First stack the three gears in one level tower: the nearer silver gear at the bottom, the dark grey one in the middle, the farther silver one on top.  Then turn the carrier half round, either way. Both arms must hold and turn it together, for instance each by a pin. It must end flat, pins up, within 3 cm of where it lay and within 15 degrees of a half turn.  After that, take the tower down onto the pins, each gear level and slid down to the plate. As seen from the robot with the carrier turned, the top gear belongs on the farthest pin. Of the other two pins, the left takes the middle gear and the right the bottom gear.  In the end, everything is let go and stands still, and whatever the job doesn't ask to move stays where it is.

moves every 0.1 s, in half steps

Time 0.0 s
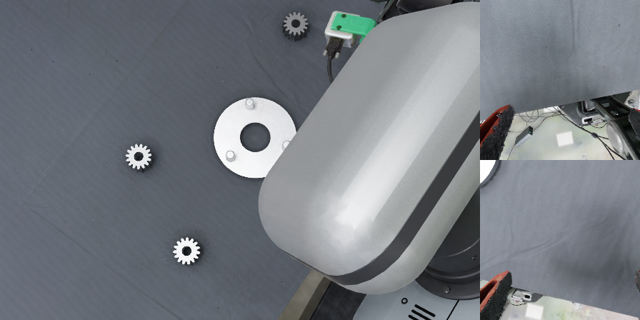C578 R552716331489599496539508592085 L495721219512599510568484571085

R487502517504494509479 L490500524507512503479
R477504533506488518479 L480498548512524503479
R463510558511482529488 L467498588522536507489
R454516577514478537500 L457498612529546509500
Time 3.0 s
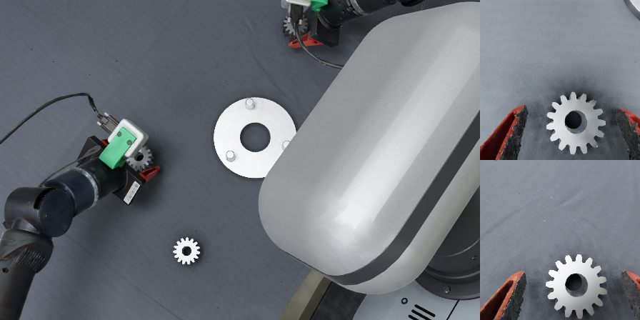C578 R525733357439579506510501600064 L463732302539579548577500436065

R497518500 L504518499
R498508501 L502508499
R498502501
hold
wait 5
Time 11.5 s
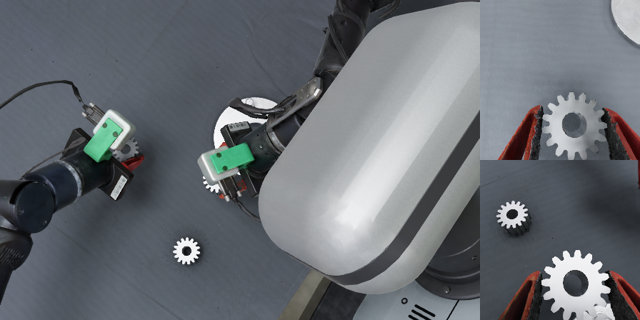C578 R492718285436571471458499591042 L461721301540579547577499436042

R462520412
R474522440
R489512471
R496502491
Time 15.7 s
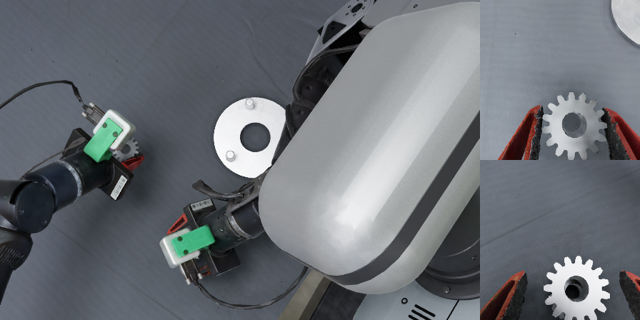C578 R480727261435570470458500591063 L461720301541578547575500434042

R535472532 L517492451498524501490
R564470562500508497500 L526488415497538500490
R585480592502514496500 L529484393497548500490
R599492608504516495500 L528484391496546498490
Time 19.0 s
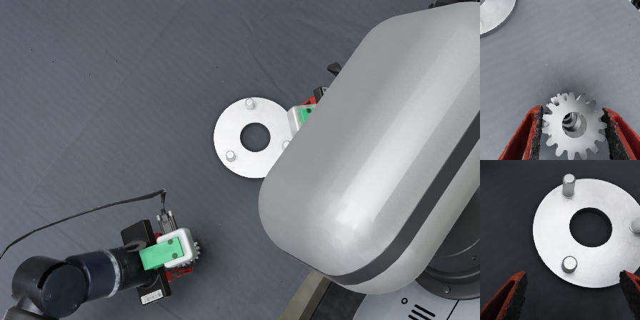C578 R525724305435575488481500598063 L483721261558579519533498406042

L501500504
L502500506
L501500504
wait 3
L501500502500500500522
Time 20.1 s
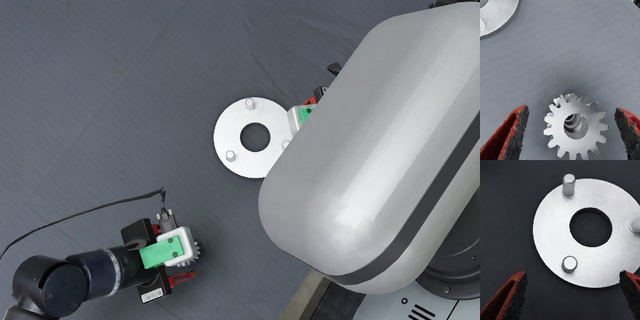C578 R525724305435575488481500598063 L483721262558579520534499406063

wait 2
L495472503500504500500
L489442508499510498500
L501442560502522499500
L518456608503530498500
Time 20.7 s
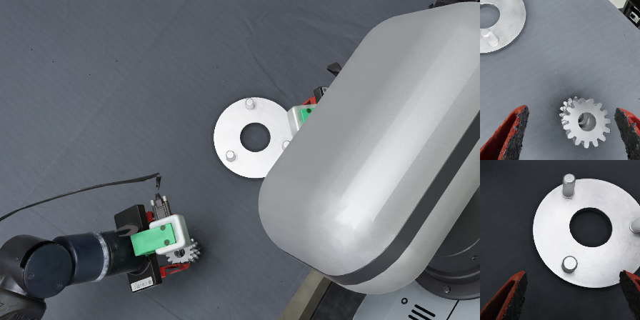C578 R525724305435575488481500598063 L482712268561578515526498403063

L547494638504536495500
L562524642504536495500
L569544625503534493500
L571552607500532493500
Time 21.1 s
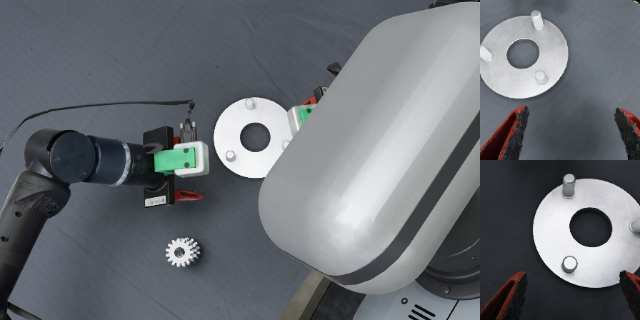C578 R525724305435575488481500598063 L490717293564577503503501400063

L555548574498522494500
L545540549499514496500
L526524519499508496500
L512510503
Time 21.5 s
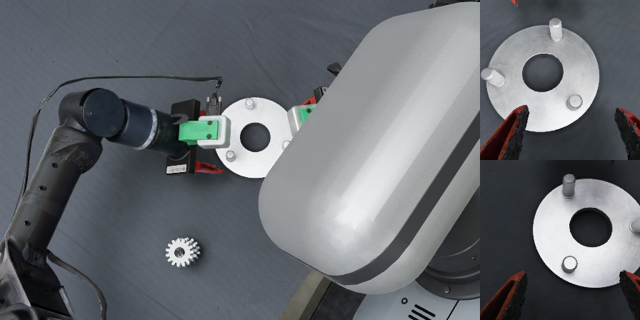C578 R525724305435575488481500598063 L497723302566575497495501400063

L500504497
L499502496
L499502496
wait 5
R490510497500500500478 L510508497498500501479
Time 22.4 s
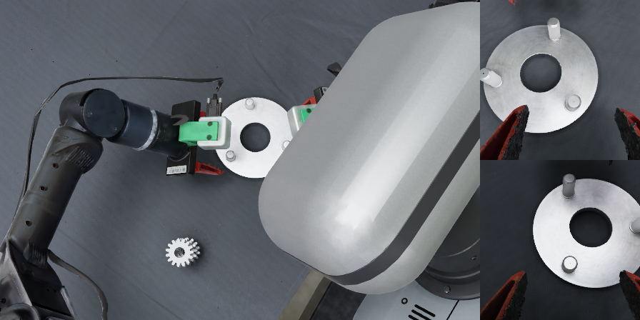C578 R524724305435575487481500598059 L497723301567575496494500400059

R479518495500500500478 L523516494498500501479
R475530493500498500487 L527530493500500500488
R478538493 L527540496
R489536498 L517538500
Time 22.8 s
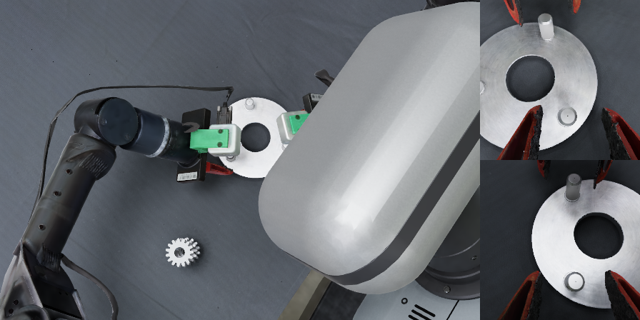C578 R521729304435575486480500598042 L500729299567574495494499400043

R496530498 L511530502
R500516500 L505514504
R500508500 L503504505
L502500506
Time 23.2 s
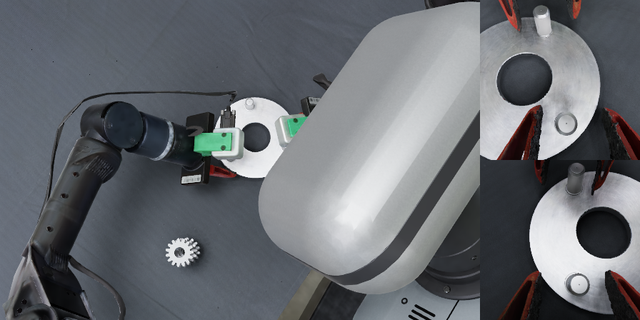C578 R521732304435575486480500598042 L501732299567574495494499400043

L500500507
L499500506
hold
hold
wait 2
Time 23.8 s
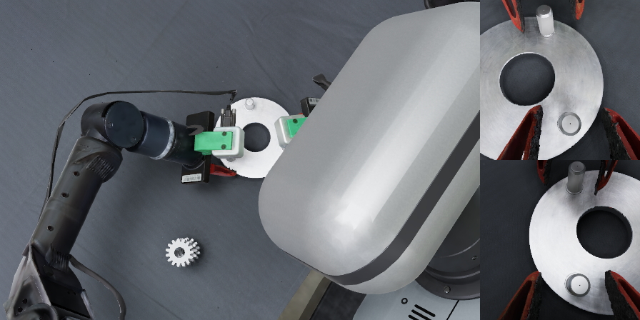C578 R521732304435575487480500598042 L501732300567574496494499400043

R498500501500500500460 L500500500500502500460
R500500500500500500460 L500500500500502500460
R498500501500500500472 L500500500500500500472
R500500500500500500486 L502500499498500501486
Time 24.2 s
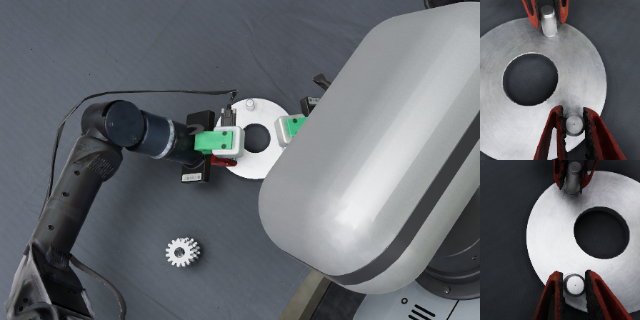C578 R520732304435575487480500598014 L501732300567574496494500400014

R500498500500500500486 L500500497498500501486
R500500500500500500486 L500500500500500500486
R501494504500492500490 L502496496500490500490
R503488508500482500490 L505490494500482500490
R506492515499462498490 L513492493502462499490
R506496525500448500490 L516496488502448499490
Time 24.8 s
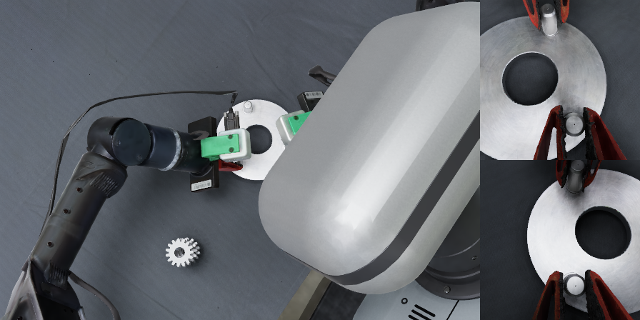C578 R522732306440576474461500592014 L504732298565575507512498401015

R503496535498440501490 L522496489503436498490
R498496538498436501490 L529496489503430498490
R492496540498434501490 L531496492505428497490
R487496536498434501490 L531496492505430497490
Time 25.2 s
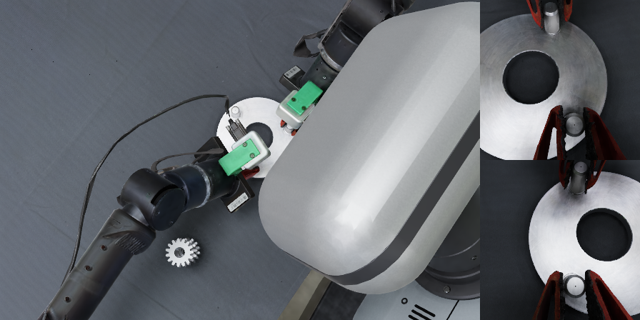C578 R522732312460575448421500561014 L510732298553576537560498420015

R482496533499436498490 L532494497506432498490
R479496530499436498490 L532496500504432499490
R476496525499432498490 L532498504503434500490
R473496521500432497490 L535498507503434500490
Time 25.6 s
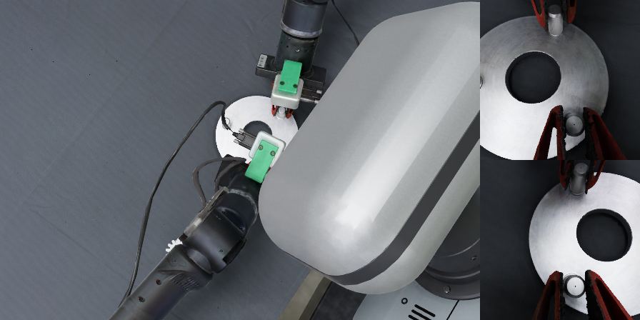C578 R519732318489574434401500516014 L515731299527575560592499460014

R474498516500436497490 L534498513503440500490
R477498512500440497490 L532498514502446499490
R482502503500456497490 L526502513502462499490
R487506499500472497490 L520506510500476500490
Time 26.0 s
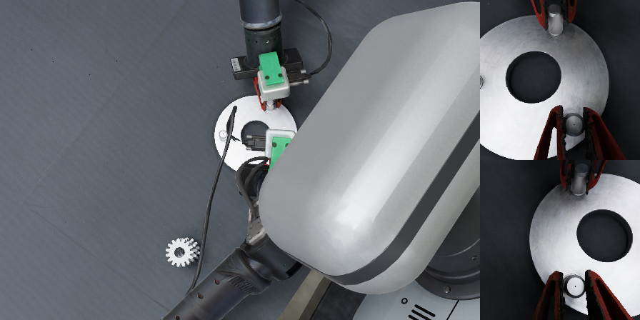C578 R515732321513575435402500480014 L518732301504575566600500494014

R493504497499486498490 L515504504500490500490
R497500495 L511502502
R499500496 L507502503
R501500494 L506502501
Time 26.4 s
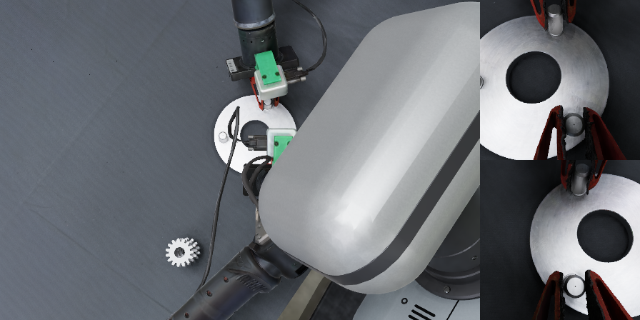C578 R514732321516575435403500476014 L518732302501575567600500498014

R501498494 L506502501
R501498494 L506502501
R499500496 L506502501
R499500496 L506502501
R501500494 L506500501
R499500496 L506500501
L506500501
L504502502
R499500496 L504500502
R499500496500500500540 L506500501499500498532
R500500497500500500540 L506500501499500498532
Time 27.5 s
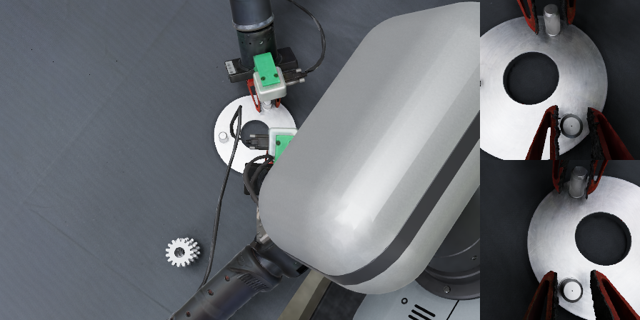C578 R514732320517574435403500476031 L519732302502575567600501497030

R501500502501500502540 L503498500500500497524
R502500513503502500522 L493500497500498500506
R504500512502502499508 L492500496
R501500509 L493500497
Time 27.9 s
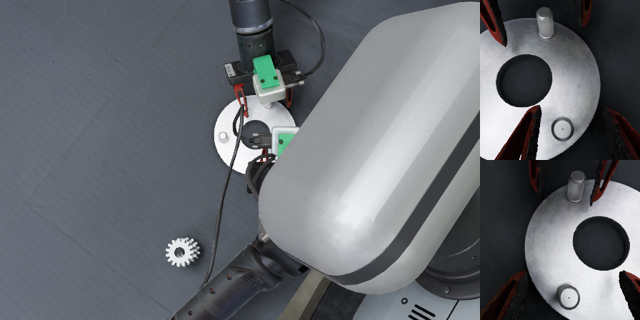C578 R514732320516574435403500476062 L520732302503574567600499497045

R500500507 L493502497
L496502498
hold
R500500500500516500500 L495484496500510500500
